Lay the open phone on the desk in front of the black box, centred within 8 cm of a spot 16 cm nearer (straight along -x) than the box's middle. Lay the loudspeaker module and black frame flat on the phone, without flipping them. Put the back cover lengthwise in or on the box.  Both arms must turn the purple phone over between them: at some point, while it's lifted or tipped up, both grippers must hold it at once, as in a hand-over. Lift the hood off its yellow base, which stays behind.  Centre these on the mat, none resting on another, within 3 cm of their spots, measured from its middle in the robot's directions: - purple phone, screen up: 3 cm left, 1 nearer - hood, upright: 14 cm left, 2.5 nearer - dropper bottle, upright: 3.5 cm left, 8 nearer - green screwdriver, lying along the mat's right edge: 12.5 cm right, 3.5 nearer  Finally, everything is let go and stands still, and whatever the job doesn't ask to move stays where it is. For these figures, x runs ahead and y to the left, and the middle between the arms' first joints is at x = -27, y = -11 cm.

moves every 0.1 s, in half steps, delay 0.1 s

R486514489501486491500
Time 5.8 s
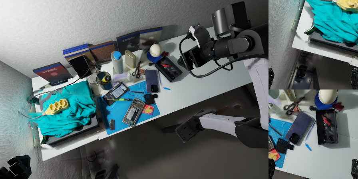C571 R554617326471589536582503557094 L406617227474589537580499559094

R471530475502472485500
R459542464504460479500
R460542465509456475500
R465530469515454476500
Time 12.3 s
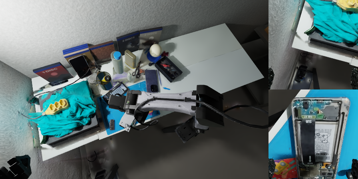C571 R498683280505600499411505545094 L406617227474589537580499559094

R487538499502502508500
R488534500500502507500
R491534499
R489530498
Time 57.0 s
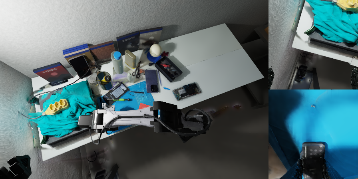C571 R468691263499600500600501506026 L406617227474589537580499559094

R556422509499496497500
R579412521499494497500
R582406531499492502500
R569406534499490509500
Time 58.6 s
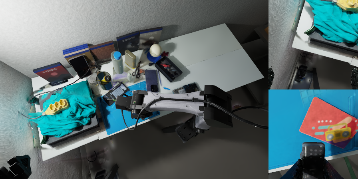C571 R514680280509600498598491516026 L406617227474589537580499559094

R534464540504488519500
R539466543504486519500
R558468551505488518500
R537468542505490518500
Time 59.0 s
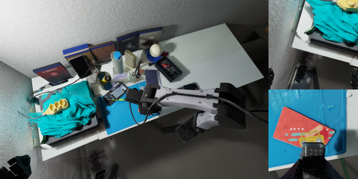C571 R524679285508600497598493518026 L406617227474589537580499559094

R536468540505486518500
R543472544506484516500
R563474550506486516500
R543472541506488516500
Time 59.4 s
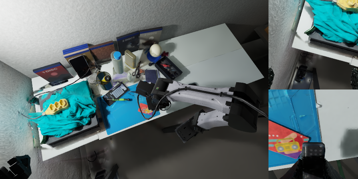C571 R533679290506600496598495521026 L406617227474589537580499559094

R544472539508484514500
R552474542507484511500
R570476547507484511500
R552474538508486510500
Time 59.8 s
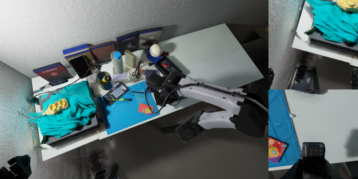C571 R543678297503600496597498523026 L406617227474589537580499559094

R555476533508482510500
R561478534507482507500
R580478541506484506500
R558476532507484507500
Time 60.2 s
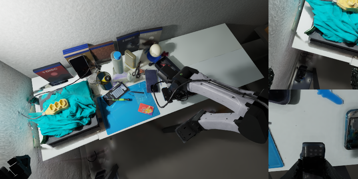C571 R552677302502600496597499525026 L406617227474589537580499559094

R559482530507480504500
R565488529507480504500
R578490538507482504500
R559488530510482504500
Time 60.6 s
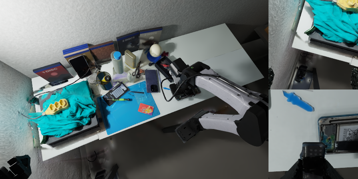C571 R564678307501600494596500527026 L406617227474589537580499559094

R541500526511480505500
R530512524512482503500
R530520528514486504500
R524518537516488505500
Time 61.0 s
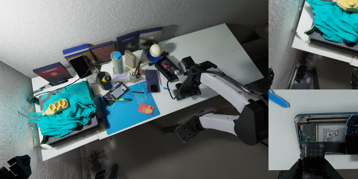C571 R569682307501600492594501533026 L406617227474589537580499559094

R514510537518490505500
R505508534517492503500
R502508530517494503500
R502510527515496502500
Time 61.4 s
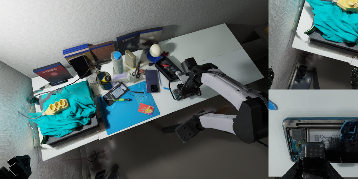C571 R571684308501600493594502535026 L406617227474589537580499559094

R503510525514496504500
R502508527514498504500
R501508529515498502500
R499508528515498502500
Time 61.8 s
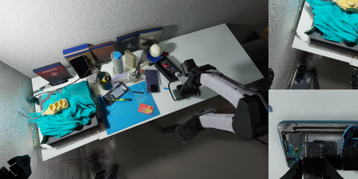C571 R571688308501600493593502536026 L406617227474589537580499559094

R500502526514498504500
R500498526514498504500
R499498523512498503500
R499498523514498504500
R499498523512498503500
R499498523514498504500
R499498523514498504500
R499498523512498503500
R499494523512498503500
R499490523512498503500
R499490523512498503500
R498490525514498504500
R498492525514498504500
R498496525514498504500
R498496525514498504500
R498496525514498504500
R499496523514498504500
R499496523512498503500
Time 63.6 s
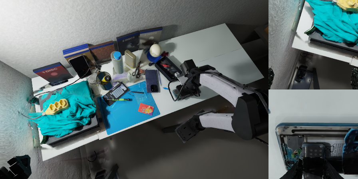C571 R571688308501600493593502536026 L406617227474589537580499559094

R499496523512500503500
R499496523512500503500
R501496522512500503500
R500496519511500502500
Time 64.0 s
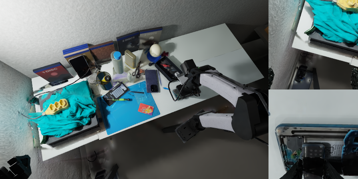C571 R571688309500600495593502536026 L406617227474589537580499559094

R499494513509500501500
R499494513509500501500
R499494513509500501514
R499492513509500501510
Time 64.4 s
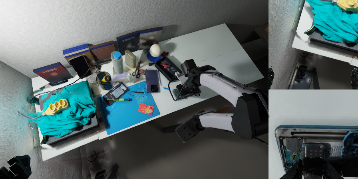C571 R571688310500600496593501536034 L406617227474589537580499559094

R500472512509500501505
R500454507
R479422503505484503500
R457396497502468504500
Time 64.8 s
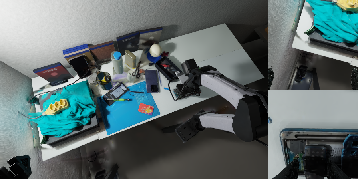C571 R569684312499600501592501539037 L406617227474589537580499559094

R432408488500460504500
R420434473495458504500
R425460462489464502500
R423472465491466504500
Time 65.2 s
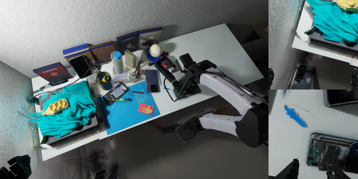C571 R557676312497600503581501559037 L406617227474589537580499559094

R416478473492468505500
R414484474492470505500
R410484478494472506500
R404484484497472508500
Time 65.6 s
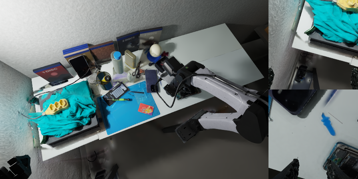C571 R545676308497600500567502574037 L406617227474589537580499559094

R403482486498474511500
R398482490500474512500
R395482490500472512500
R395484490500472512500
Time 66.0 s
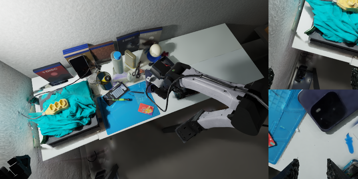C571 R534676306496600499555503583037 L406617227474589537580499559094

R395484490500470514500
R393484489501468513500
R394484488501466513500
R391484485501464513500
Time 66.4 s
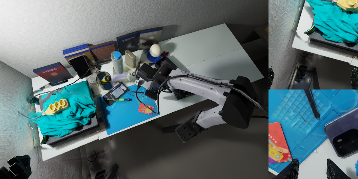C571 R520676305493600500542503591037 L406617227474589537580499559094

R394486485501464513500
R395486486500464512500
R394486485500462512500
R397486482500462512500
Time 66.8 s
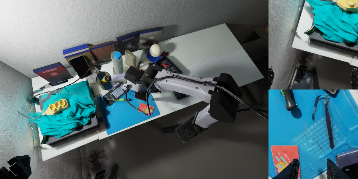C571 R506677304490600500525502597037 L406617227474589537580499559094

R406486481501466510500
R425486481499472509500
R437486484500476507500
R445488486498480506500
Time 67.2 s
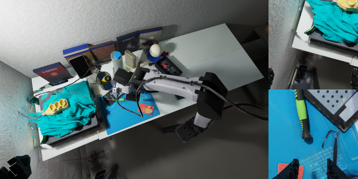C571 R494677303487599501510500599036 L406617227474589537580499559094

R447488486498482506500
R453488484497482505500
R461488483497484505500
R463488484497486505500
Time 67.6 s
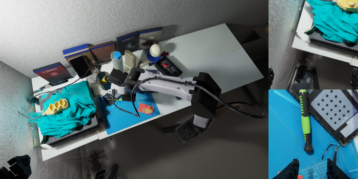C571 R489677303486599501504499600036 L406617227474589537580499559094

R466490483496488502500
R464490482496488502500
R467490481496488502500
R476490482494490501500
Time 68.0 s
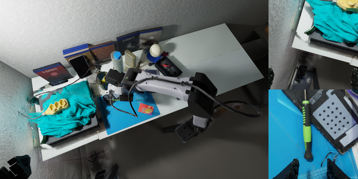C571 R485676303484599502500498600036 L406617227474589537580499559094

R482490484494492501500
R484490485494494501500
R486492484494496501500
R486492484494496501500
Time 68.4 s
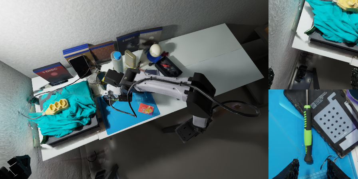C571 R485676303484599502499498600036 L406617227474589537580499559094

R486492484494496501500
R491492485494496501500
R499496487
R504500490
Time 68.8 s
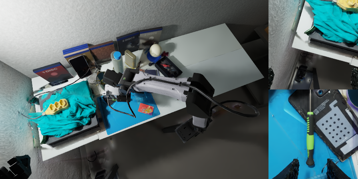C571 R483675301482598500497500600036 L406617227474589537580499559094

R505500496
hold
hold
hold
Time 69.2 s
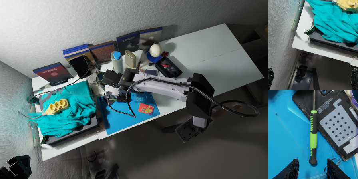C571 R483675301483599499497501600036 L406617227474589537580499559094

hold
R501524498500502500494
R505542496500502500494
R505546496
R505556496
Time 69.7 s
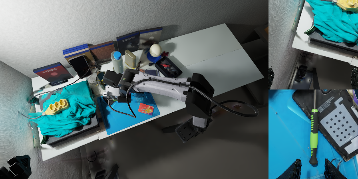C571 R485678300485599498497502600031 L406617227474589537580499559094

R497550501
R494548501
R494544501
R494534501
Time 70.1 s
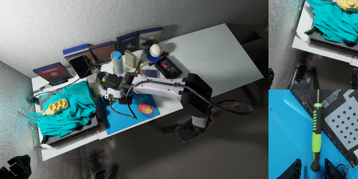C571 R485684300486599498497502600031 L406617227474589537580499559094

R494530501
R494528501
R497528501
R500532500
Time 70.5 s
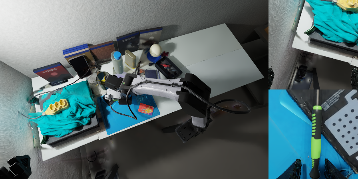C571 R484686300485599498496501600031 L406617227474589537580499559094

R500534500
R500530500
R500524500
R500518500
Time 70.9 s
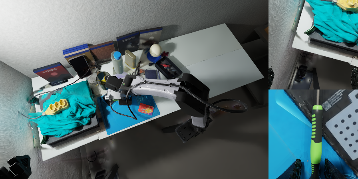C571 R484688300485599498496501600031 L406617227474589537580499559094

R501516498
R501512498
R498506499
hold
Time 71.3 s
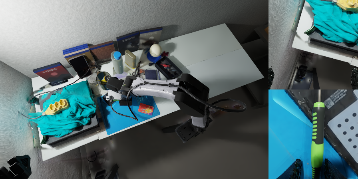C571 R484690300484599499496501600031 L406617227474589537580499559094

hold
hold
hold
R503500499501502498469
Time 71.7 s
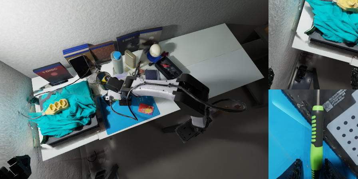C571 R484690300483599499497501600021 L406617227474589537580499559094

R502500501501502498469
R502500501501500498488
R503500502501500498489
R503498502501500498489
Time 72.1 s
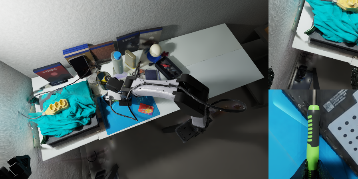C571 R484690300483599499498501600012 L406617228474589537581499559094

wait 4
R504486500 L519516519496512500500
R504470500 L539530536493524500500
R504468500 L537532535493524500500
R510450499500510500490 L539536539493526500500
R517432496500518500490 L536534544493528503500
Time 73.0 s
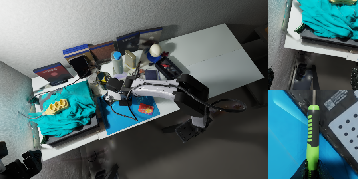C571 R485690299485599498499502600012 L413622233482591536587498549094

R518426497500522500490 L536534544493530503500
R523418498502530504490 L540538549492534505500
R525416502504538505490 L541544552492534505500
R527426503505536503490 L537544550493532503500
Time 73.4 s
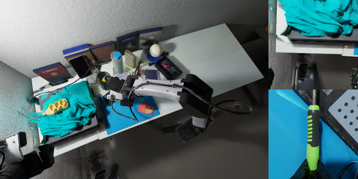C571 R488683298486599498513504599012 L421628240488593536595499532094

R540440500504540500490 L538546552493532503500
R552452497504542498490 L539546555495534504500
R554462496504540498490 L536542551496534502500
R555462499506542499490 L540546553496536502500
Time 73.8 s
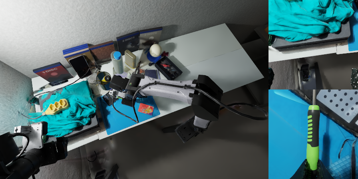C571 R494679297487599500531504595012 L428634247494594535599500516094

R557464500506544499490 L543548556497536501500
R553468503506540499490 L545544552497536501500
R556470502507542500490 L550546555498538499500
R557472503507544500490 L552546556499540497500
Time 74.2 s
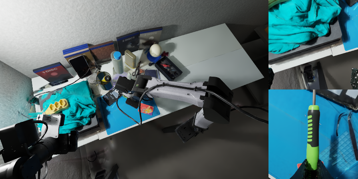C571 R500678296488599503546503589012 L433639253498594533600501502094

R553472505506540502490 L550544553499536497500
R552472507508542503490 L554548553500538496500
R555474506508544503490 L556550557500540496500
R553478505509540501490 L553546550500538496500
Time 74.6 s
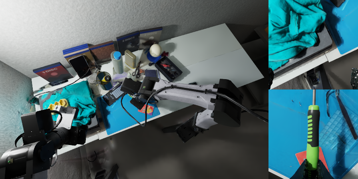C571 R508677294490599505562503579012 L441645261505594532599500484094

R554480508509542501490 L557548555502540494500
R556486509509546501490 L560548555503542495500
R554490508509542501490 L556542550504538493500
R550498510508544503490 L558544554506540494500
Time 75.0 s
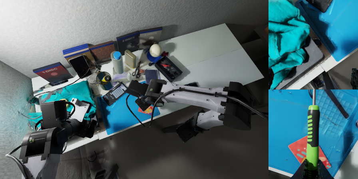C571 R515677293492599507575501566012 L448652268512595530594498467094

R546506513510546504490 L561544557507542493500
R540508516511542505490 L557540552506540494500
R526516519512542507490 L561540557507542493500
R512520522514542511490 L562534563511542493500
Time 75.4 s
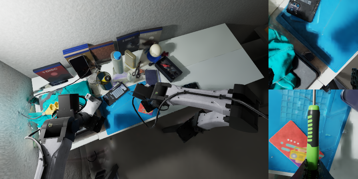C571 R523682291497600508587498549012 L456661275520594527586496449094

R506520525514536511490 L557524560514538492500
R498516525514526511490 L556534561514540492500
R491514525514516511490 L554540565514542492500
R492510523512510510490 L548538563513540491500
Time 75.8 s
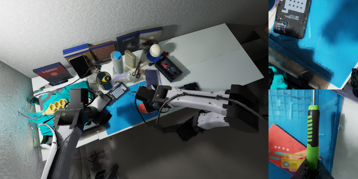C571 R524686291496599510592500539012 L463668283527593527576497435094

R493510522512508507490 L538548560513536491500
R494508520511506505490 L527548555511532493500
R496506521510506504490 L521548553511530493500
R500506519509504501490 L517536544510524492500
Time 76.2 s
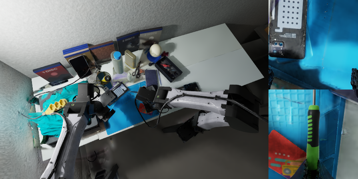C571 R524688292494599512592501538012 L465676290532591525567497426094

R501506517509504501490 L511530535509516494500
R504506517509504501490 L506524528506512494500
R504506517507504500490 L505524527506508494500
R504506517507504500490 L501524524503506495500
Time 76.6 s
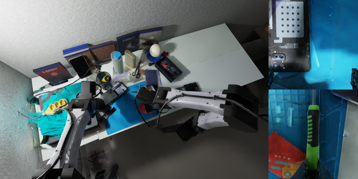C571 R524689292494599512592501538012 L466680293533591526564499423094

R501504517507504500490 L499524521502506494500
R501504517509504501490 L497520519502504494500
R502504515509504501490 L495520518502504494500
R504504517507504500490 L494520517502504494500
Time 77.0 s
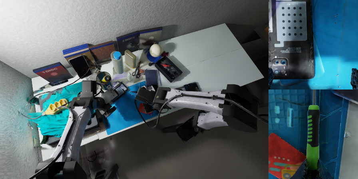C571 R523689292493599512593502538012 L466683295533591526563499422094

R504504517507502500490 L497518517502504494500
R502502515507502500490 L499514513502504494500
R502502515507502500490 L501510510502504494500
R504500517507502500490 L501506510
